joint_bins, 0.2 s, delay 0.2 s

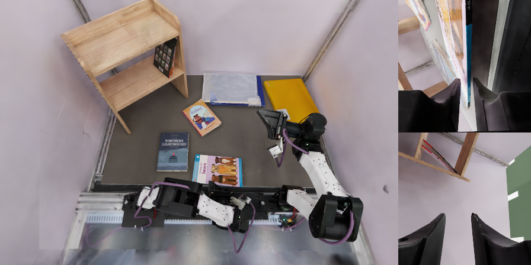R joints -6 58 32 29 -80 -114, 278 -171 307, 26 97 1, -44 11 89, 31. L joints -103 124 73 -62 -59 -23, 75 8 37, 88 0 -48, -48 4 -87, 14. Camera -153 45 938, 48 2 -88, 1 -100 -2

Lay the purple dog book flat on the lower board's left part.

128 128 128 128 128 128 93 129 130 129 123 124 122 0
